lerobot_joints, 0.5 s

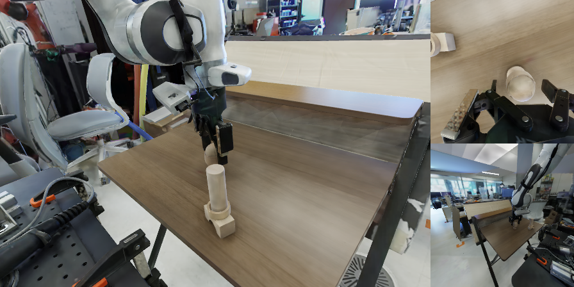R joints -2 38 0 -114 -2 152 16, 602 -15 48, 0 0 -100, 28 96 0, 80. Camera 298 -390 326, 57 69 -45, 74 -67 -9
{"j1.pos": -1.6, "j2.pos": 37.7, "j3.pos": -0.3, "j4.pos": -113.5, "j5.pos": -1.6, "j6.pos": 151.7, "j7.pos": 15.6, "grip.pos": 90}

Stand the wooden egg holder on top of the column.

{"j1.pos": -1.6, "j2.pos": 38.4, "j3.pos": -0.2, "j4.pos": -113.1, "j5.pos": -1.6, "j6.pos": 152.2, "j7.pos": 15.4, "grip.pos": 90}
